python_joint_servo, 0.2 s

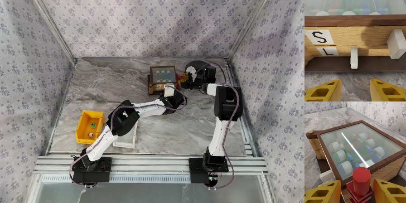R joints -4 123 72 13 -64 -33, 490 -185 110, 41 87 -28, 90 -43 -4, 35. L joints -58 138 103 -20 -45 -45, 410 -98 61, 82 6 -57, 6 -100 -1, 29. Camera -138 -15 952, 49 1 -87, 1 -100 0
right.servo_j([-0.065, 2.143, 1.260, 0.229, -1.111, -0.572])
right.gripper.move(0.035)
left.servo_j([-1.014, 2.401, 1.797, -0.346, -0.783, -0.777])
left.gripper.move(0.029)

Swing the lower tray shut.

right.servo_j([-0.092, 2.063, 1.275, 0.106, -1.153, -0.621])
right.gripper.move(0.036)
